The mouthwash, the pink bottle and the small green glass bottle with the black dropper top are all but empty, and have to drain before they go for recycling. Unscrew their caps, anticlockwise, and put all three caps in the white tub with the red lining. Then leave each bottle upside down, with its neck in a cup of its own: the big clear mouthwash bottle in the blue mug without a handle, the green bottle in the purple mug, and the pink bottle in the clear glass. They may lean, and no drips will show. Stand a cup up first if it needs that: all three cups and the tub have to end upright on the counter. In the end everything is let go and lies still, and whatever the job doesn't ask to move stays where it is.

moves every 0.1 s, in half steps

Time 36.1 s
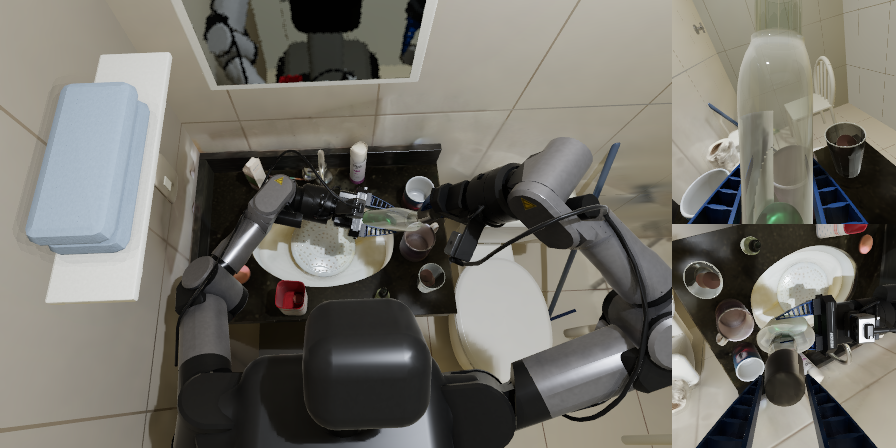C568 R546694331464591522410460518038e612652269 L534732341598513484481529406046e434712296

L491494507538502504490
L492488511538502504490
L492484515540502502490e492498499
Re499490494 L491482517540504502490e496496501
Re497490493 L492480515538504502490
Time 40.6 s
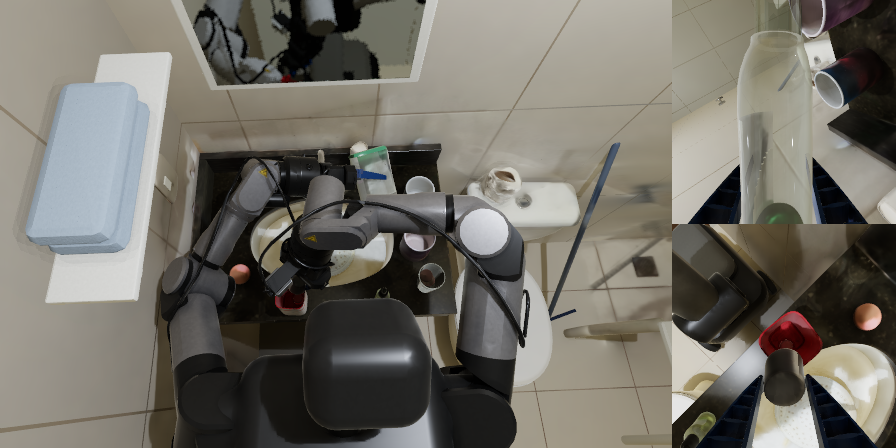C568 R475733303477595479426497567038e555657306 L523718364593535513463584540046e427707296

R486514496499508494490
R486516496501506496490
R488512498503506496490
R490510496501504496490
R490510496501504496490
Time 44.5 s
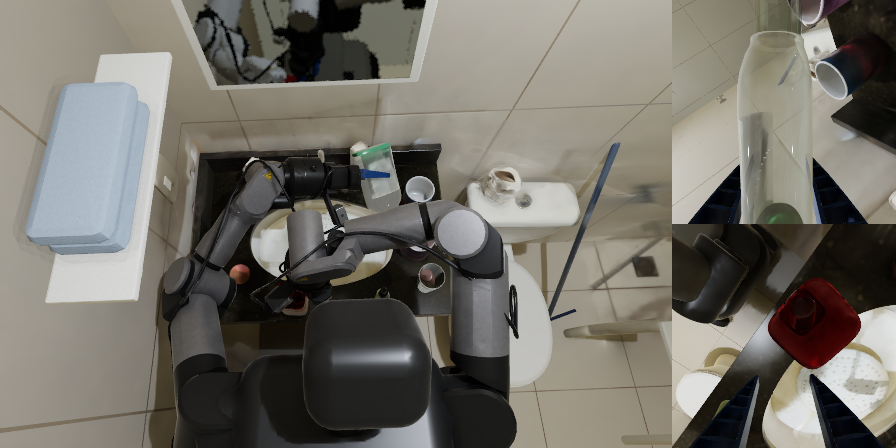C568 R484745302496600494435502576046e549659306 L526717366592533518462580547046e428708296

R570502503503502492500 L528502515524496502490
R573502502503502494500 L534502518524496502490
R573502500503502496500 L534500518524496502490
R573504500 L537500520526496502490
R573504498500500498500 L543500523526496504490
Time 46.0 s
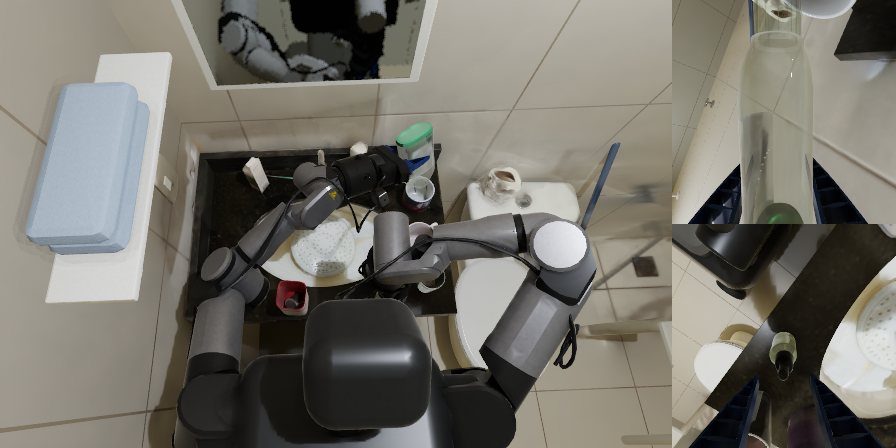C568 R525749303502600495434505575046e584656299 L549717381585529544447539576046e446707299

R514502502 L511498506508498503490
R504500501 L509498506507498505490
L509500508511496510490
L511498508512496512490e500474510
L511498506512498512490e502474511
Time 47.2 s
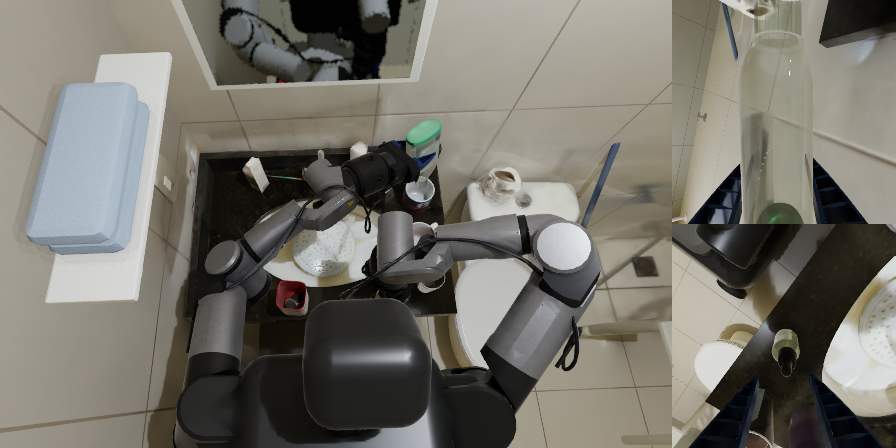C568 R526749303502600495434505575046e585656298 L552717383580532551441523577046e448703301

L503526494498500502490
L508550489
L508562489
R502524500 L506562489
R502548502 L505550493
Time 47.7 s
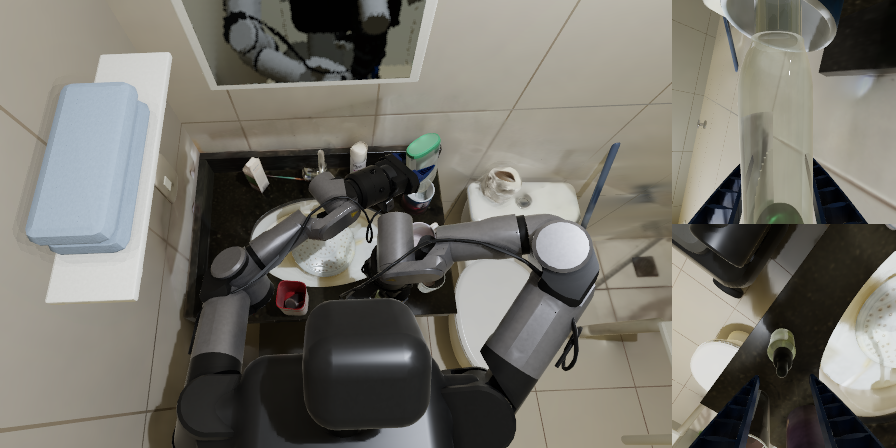C568 R526752304501600496434504575046e585657299 L554728381580533551441523577046e449707299

R505554495 L505534495
R505546495496500499500 L503526494e498496502
R502536498 L503518496e495492503
R502530498 L500518498
R502518498498502500460 L498512500500500500530
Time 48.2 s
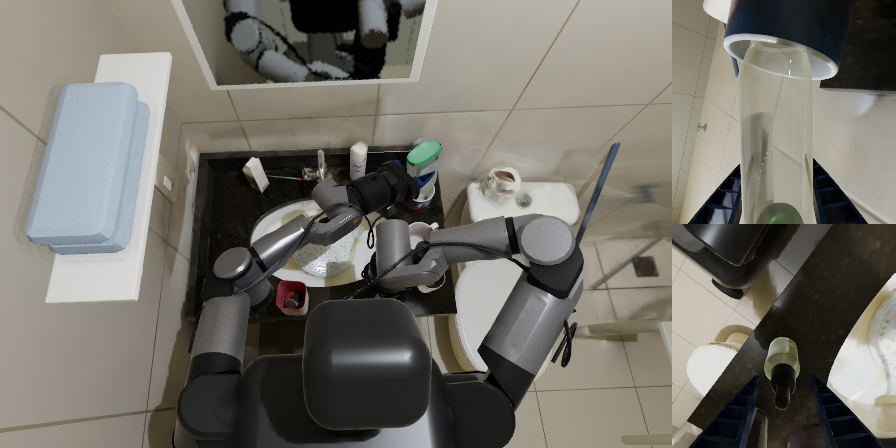C568 R527761304501600495434505575039e584662301 L555734380580533551441523577047e450708299

R502508498498502500460e504514503 L498506500500500500530
R502502500498502500468 L498504502498500500525
R502502500498502500477 L498502502500500500506
R502502500498500500477
R502502498500500498477
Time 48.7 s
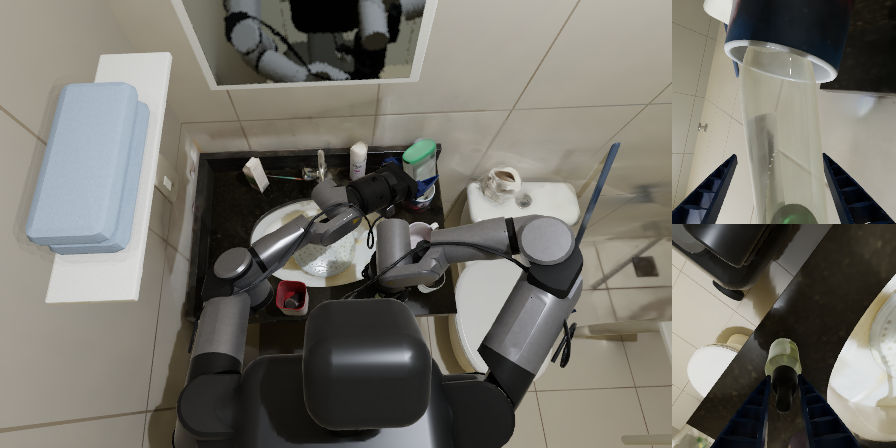C568 R526761304501600494434505575024e584663301 L555734380580532551441524577074e449709299

hold
L476492486
L452482470
R505474507497500504490 L442480468
R506444515497502508490 L446480469
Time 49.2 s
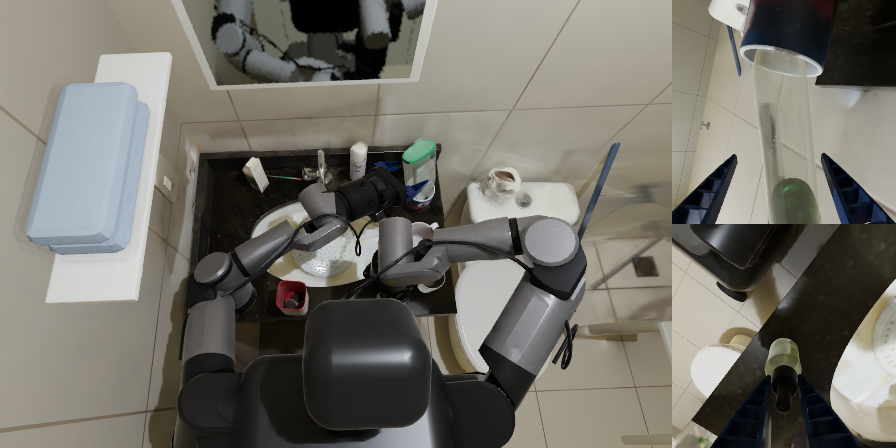C568 R527758304500600492434506575024e586662300 L547731374580533551441523577074e439711297

R500450522501504506490 L465486480
R501454531498506512490 L468488483
R506446539495510519490 L467486479
R508440550496514524490 L461486480
R510444548497512522490 L471484491491502492500
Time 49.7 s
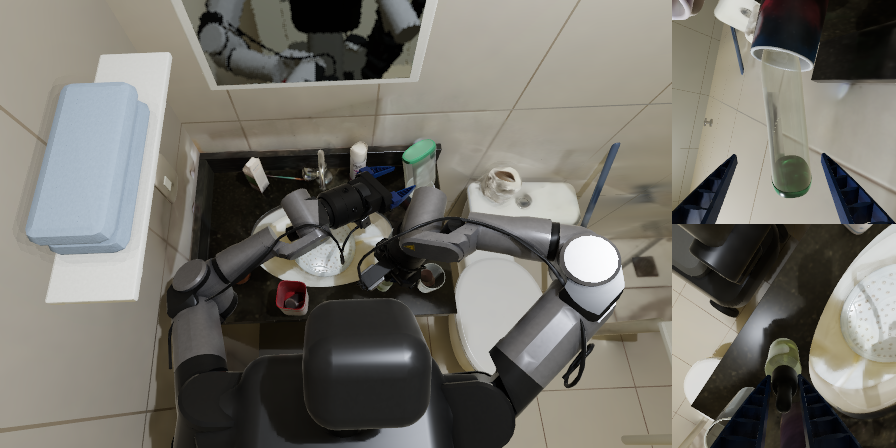C568 R529745312485598489438499578024e596659293 L538727369581532550442525577074e429712294

R514446553497512520490 L479482503484502485500
R513446555497512522490 L482480511482502485500
R508466536498508514490 L491488507489502490500e489476508
R510468536500510514490 L490482515489502490500
R509456542499510518490 L489476517484504487500
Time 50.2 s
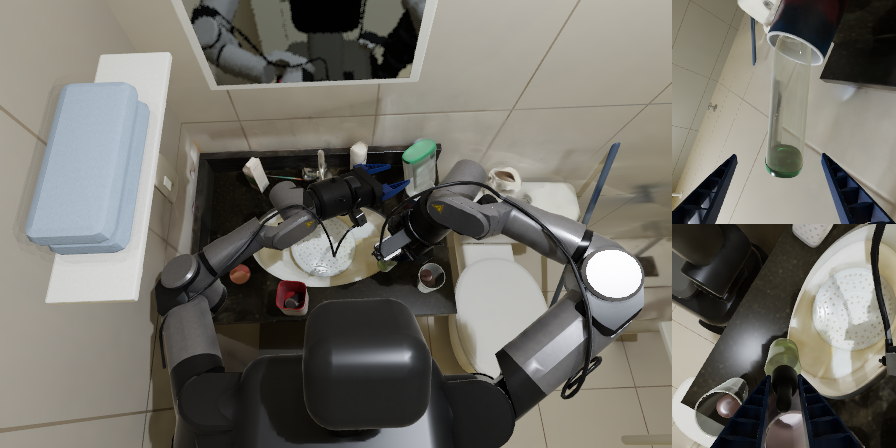C568 R531734322469594488445492583024e601659288 L535723371585529543448542575074e425707296

R517448557499514520490 L484468524480502485500
R508468536500508514490 L492478515487502490500
R510468538501508516490 L494476513487502490500
R511458546501510520490 L492470515482504487500
R519452558500514522490 L489462518480502485500
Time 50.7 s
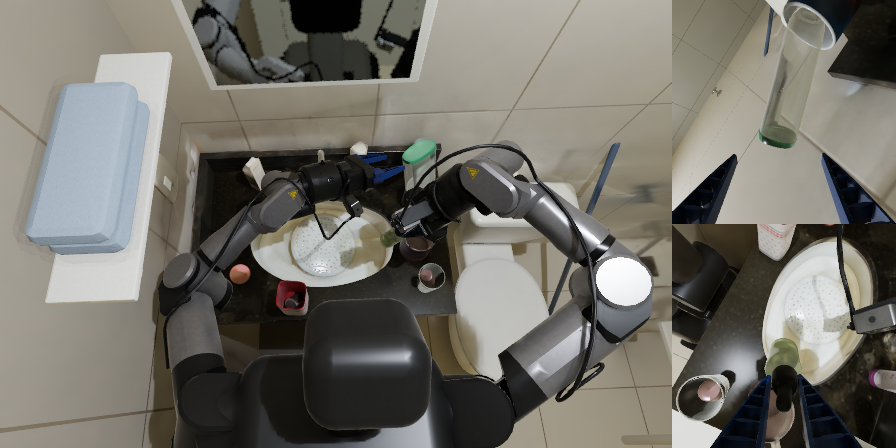C568 R534724334453588491453484587024e604660286 L532717375589526537455558568074e427706297

R518446562501514529490 L489454517474502484500
R521440570505518533490 L487450516471504481500
R521442568504518535490 L488446514469504481494
R520446562504516535490 L489450508468502483494
R519452558506516535490 L490450500466502482493
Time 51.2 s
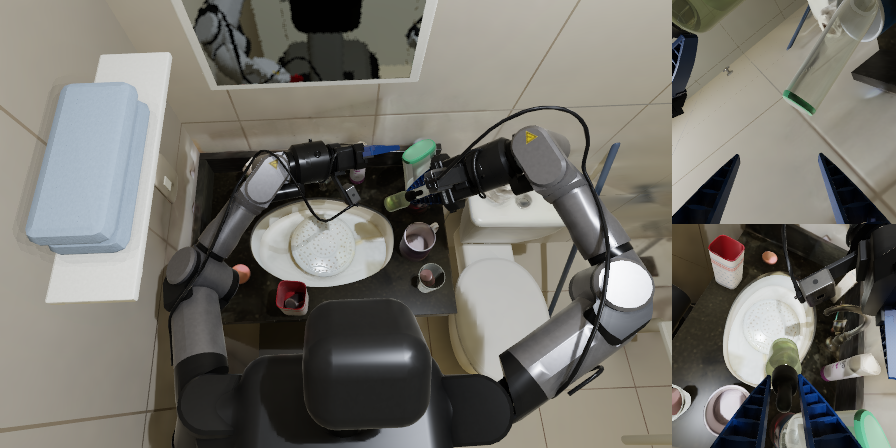C568 R539710349429570501472469591024e606663285 L529705378594521528468581549068e430702299

R516456553506516535490 L488454496466502484500
R516460551507516533490 L488460496466500484494
R514462549509516534490 L489462494466498484495e500494502
R511468542508516536490 L489470490466498486500
R512472536508514536490 L490472488466498486500
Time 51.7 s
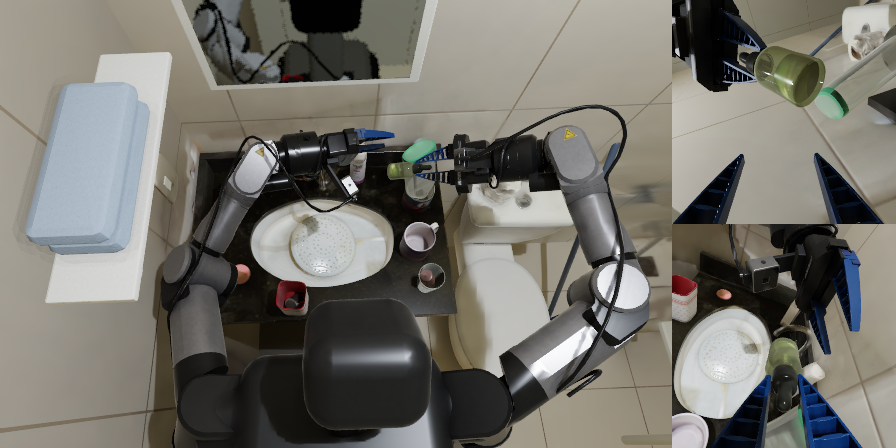C568 R542700361411544515495457590024e608669284 L526696376596516523480596519061e430699300

R515474533508514536490 L490476488466498486500
R511478530507514533490 L491480491467496489500
R507490517503508521490 L497490491481498493500
R504490515505508521490 L497492493481498493500
R503482517506508525490 L495492495473496490500
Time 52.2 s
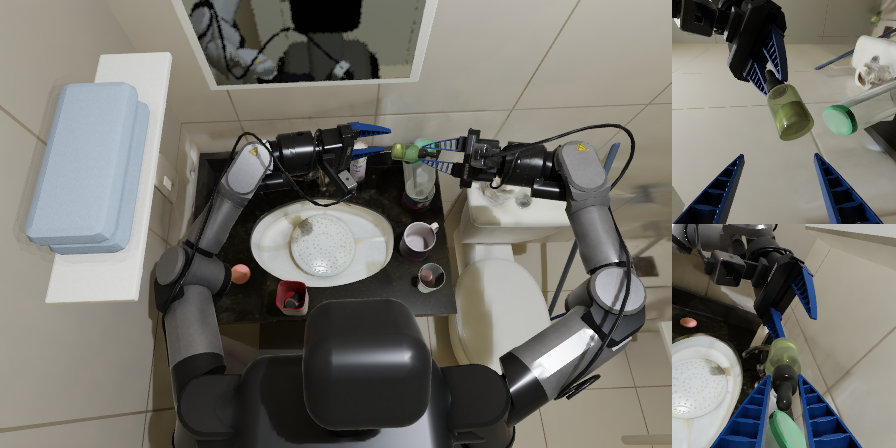C568 R544695367405519526514452587024e610675283 L524693374597513522489599493061e427698300

R504492513503506521490 L494492497479496493500
R502492511504506515490 L496496497486498496500
R502490511502504512490 L498496498490498496500
R500490510502502511490 L498496498492498497500
R502490512502504511490 L496498497490498496500
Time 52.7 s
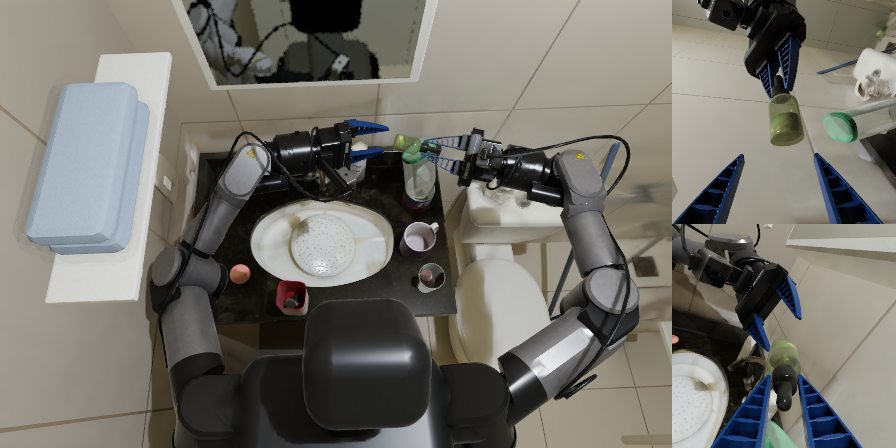C568 R544693369405507530523452585024e610679283 L524691373597511523493598481061e425698299

R502488511502504511490 L496498497490498496500
R503492509503504509490 L498498498492498497500e500510498
R501494504 Le504510499
R500496502
R498494502
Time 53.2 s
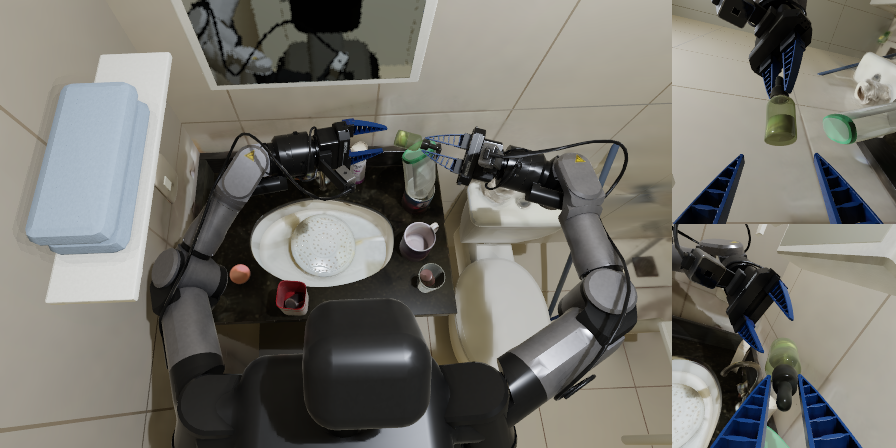C568 R545693370405503532526452584024e610681283 L523691373596511524495597477061e425699299

R498494502
R498496502
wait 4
L523504508500502498500
L544506513499502496500
L547502510499502496500
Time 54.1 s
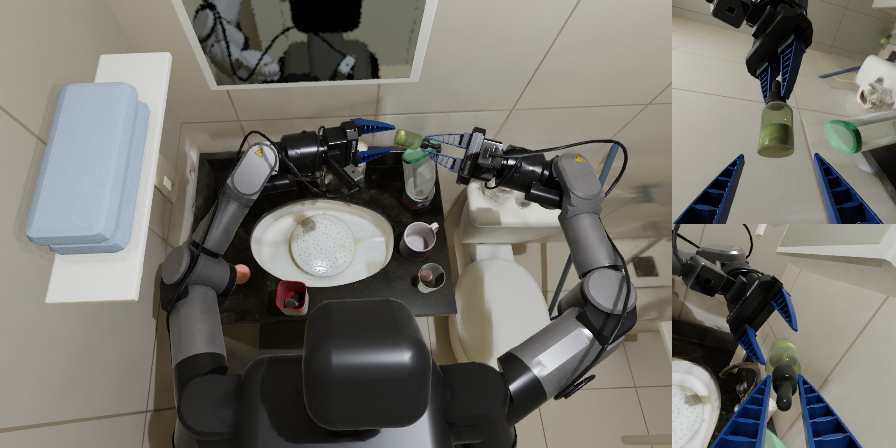C568 R544692371405502532527452584024e610681283 L529692374597509523496597477061e430699300

L535500510499502496500
L527502510
L525500508
L514496504500502498460
L504498501500500498460
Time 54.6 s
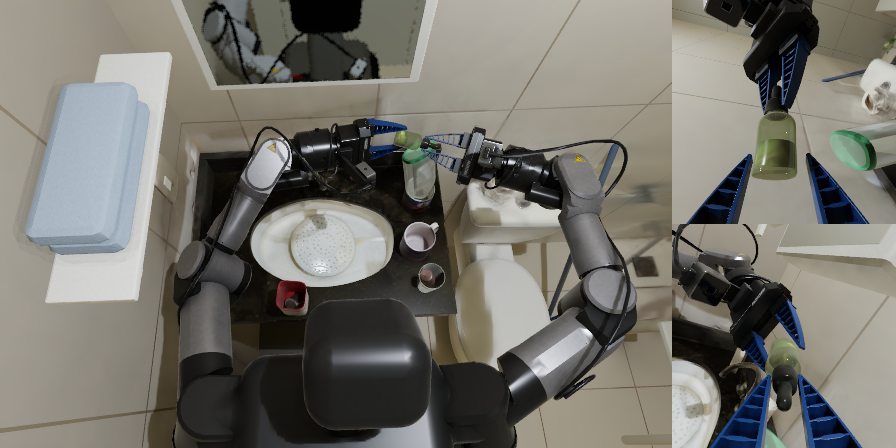C568 R544692371405502532527452584024e610681283 L534693376597508521498597476041e437699302

L500498502500500498460
L500500500500500500466
L500500500500500500466
L500500500500500500466
R502498500543498485490
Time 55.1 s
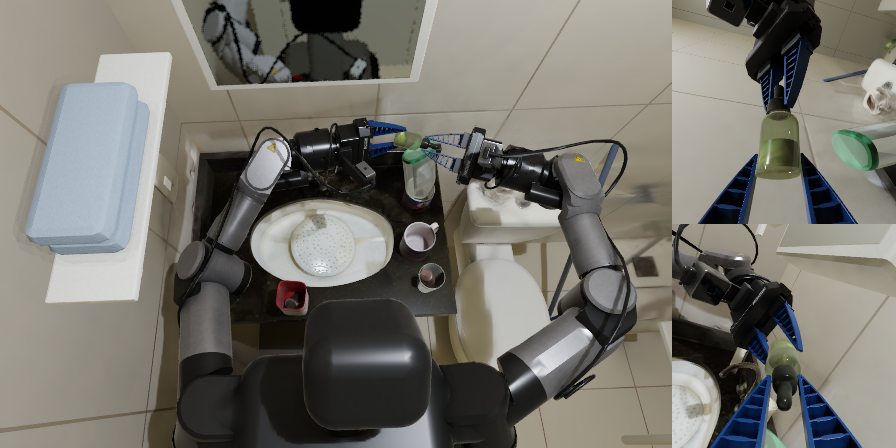C568 R544692371405503532525446580024e610681283 L534693376597507522498597476035e437699302

R502498498588498472490
R502500498600498467490
R502502498598498467490
R500502500598496467490
R500502500598496467490e494538501
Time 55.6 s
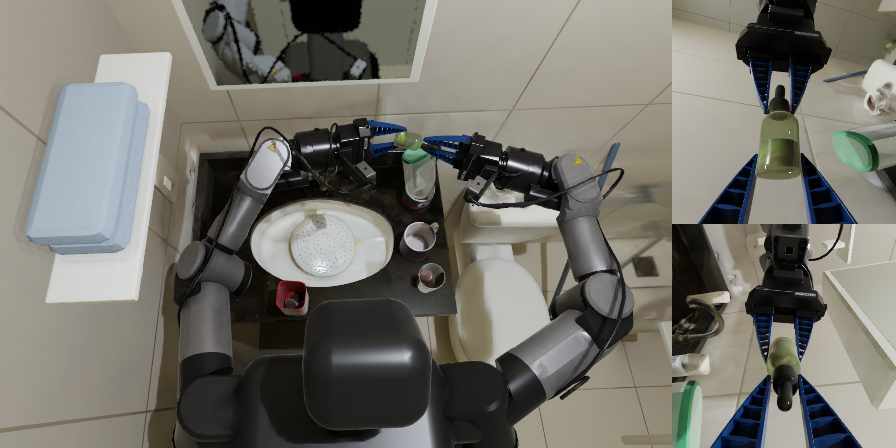C568 R545692371405503532498400503024e610685282 L534693376597507521498597476035e437699302

R502502498598498467490e494542499
R503500496600498469490
R507500495555498485490 L498500500
R511500494511498498490 L496500501
R520500491 L491500503
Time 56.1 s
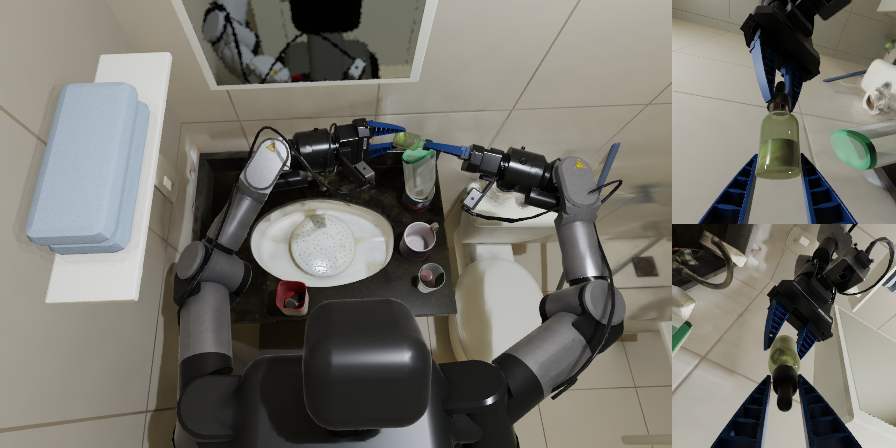C568 R546692370405502532482414453024e609691282 L534693376597507521498597476035e437699302

R524500492 L489500504
R526500492 L489500506
R528504492 L489498506
R506530489 L493496503
R482554483 L496494501
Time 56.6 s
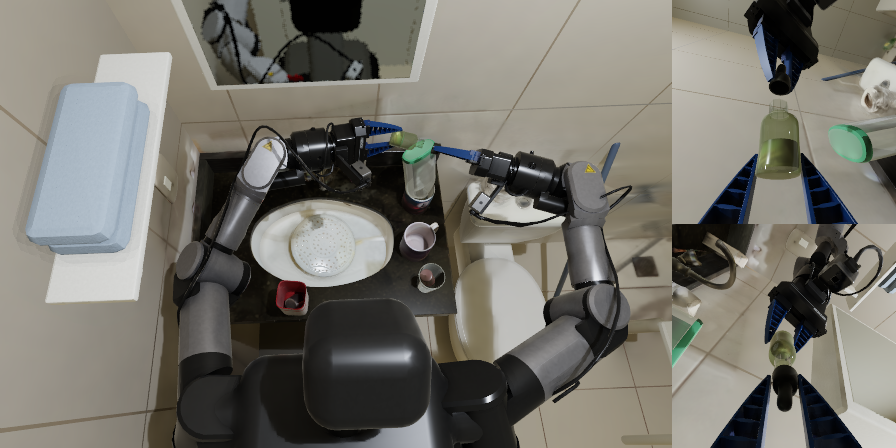C568 R549694368405502532482414452024e611691280 L532693377597508521498597476035e436699302

R461564478492498497490 L498494502
R453560476486496496490 L498496502
R449558476485496494490 L498496500
R468540485489496494490 L498494500
R469536481487496494490e501512492
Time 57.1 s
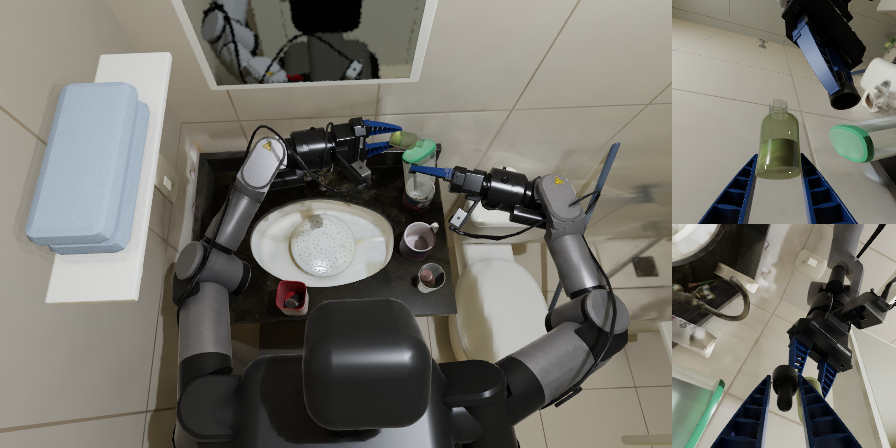C568 R539706363405508529480410460024e612694277 L532693377597507521498597476035e436699302

R457540475481498493490e504510488
R447546465479496493490
R469532477489498494490
R472530475487498492490
R461538465481500491490
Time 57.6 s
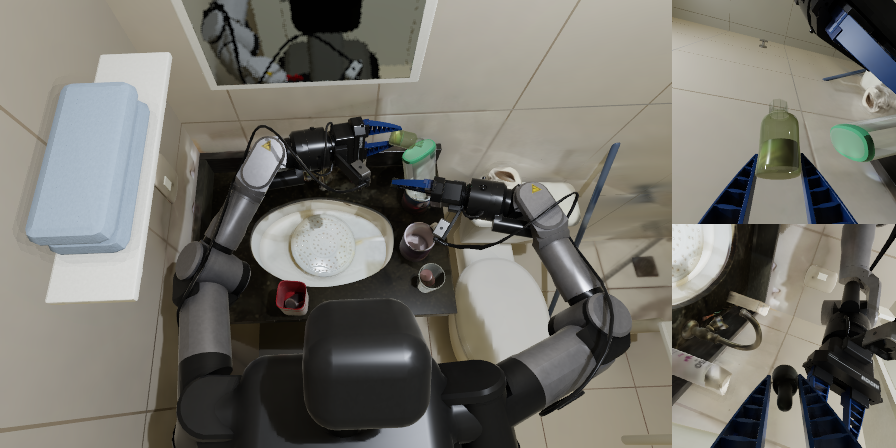C568 R529713357405517526476407474024e613694275 L532693377597507522498597476035e436699302

R450540456479498491490
R470530471487498494490
R471524469487498492490 L490510498502502502490
R462528459480500489490 L478520498503502505490
R454530446478498488490 L471524501505502505490
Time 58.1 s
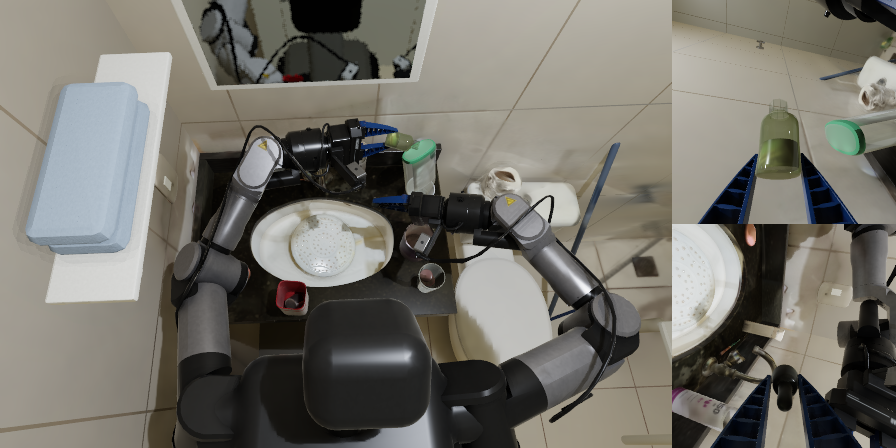C568 R518721347406528522469405490024e615690274 L529695377598509520496598478035e435698301

R458528445478498488490 L487524494510508512490
R459524441476498486490 L500520486514512516490
R466520448480498487490 L508514485516512517490
R468516444480500487490e502478500 L513520482516512517490
R469516438476500486490e502476502 L520526475517516519490
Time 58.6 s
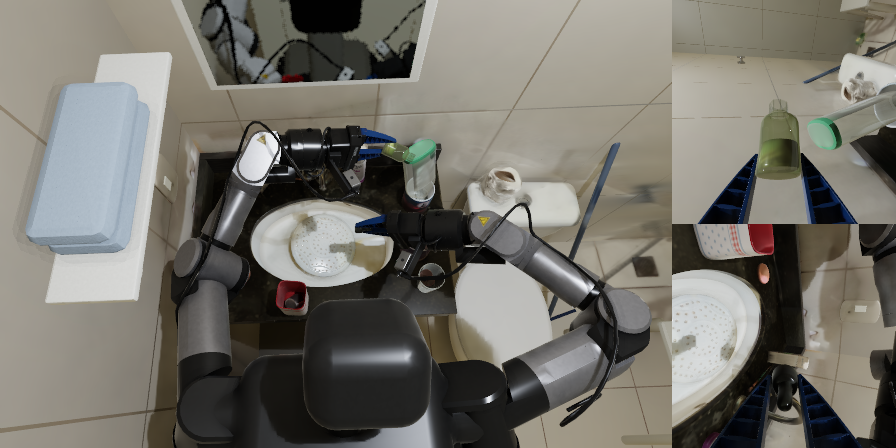C568 R509726333410542514459409512024e615683274 L529700373597520512481598492035e437695302

R474508449481498491490 L518522479516514517490
R478508450480500487490 L520522475516514517490
R477508440474502484490 L525528468519516519490
R483502453483498489490 L523522473514514514490
R485502453484498487490 L525522470516516515490
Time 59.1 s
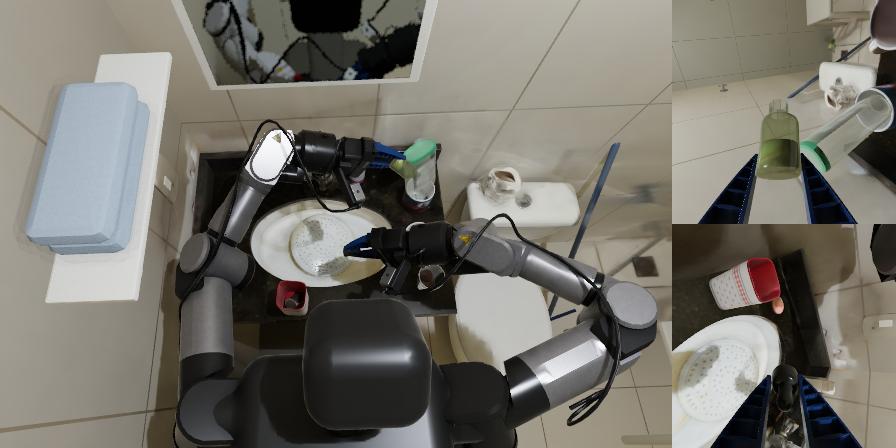C568 R503728320415553505451418530024e614676276 L534705366595532504468594509035e440692304

R485506439473500481490 L530530462521518520490
R487500453484498487490 L525522470514514512490
R493498458486500488490 L525522470514516512490e520504501
R491500444475502482490e490490515 L530532462521520518490
R490496436471498479490e484492522 L542530452525524518490
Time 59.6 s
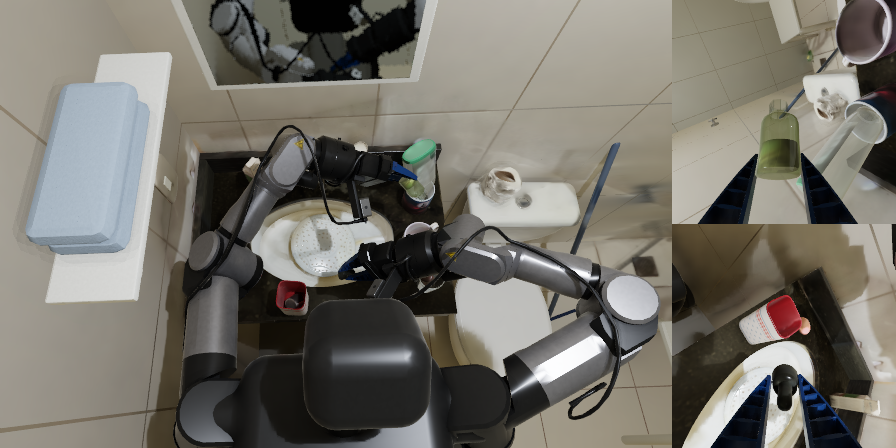C568 R500728306424565493440436548024e611671280 L541711358589545496458585531035e445692304

R489494440473498479490 L538532453525524518490
R495494444473500477490 L536534455525524518490
R499494445473500477490 L533534457527526519490
R500494451471500477490 L531534460528526517490
R503494458474500476490 L528532462528524515490
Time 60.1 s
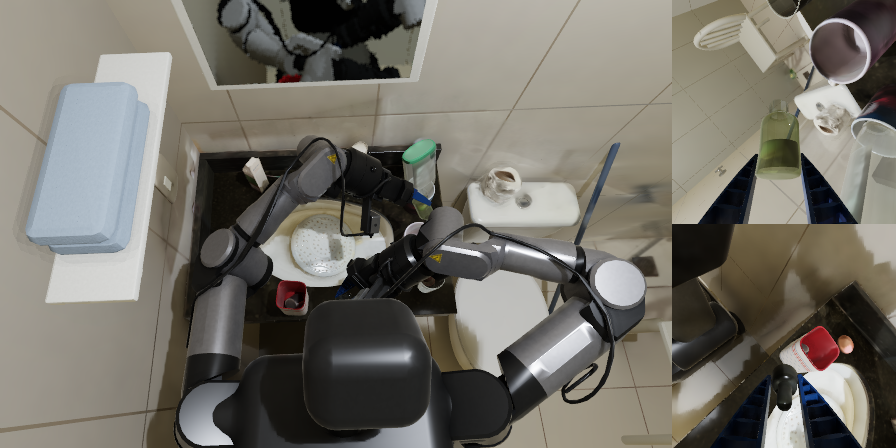C568 R500726291438574474431464563024e605668287 L549719347579560490456568559035e451690304

R504492460477500478490 L523530467528524515490
R505492456481500481490 L523528471528524515490
R504496476490500488490 L520526475528524515490
R501500494e495506505 L518526477528524515490
Re500510502 L513526482528524515490e516478501
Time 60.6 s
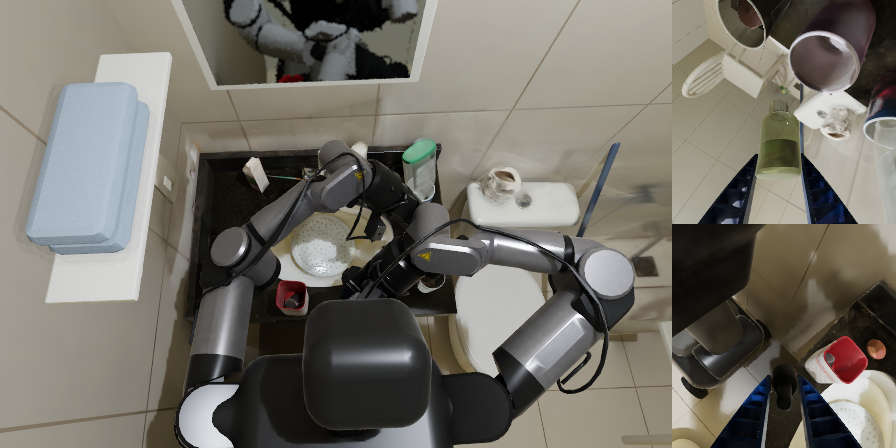C568 R500725285446577466428479566024e601666291 L554726341569572491464545582035e455688304

L511526483528524515490e512478500
R502502502 L506522491530522513490
R502502502 L505520495529520511490
L503512496517514507490
L502510498517512509490
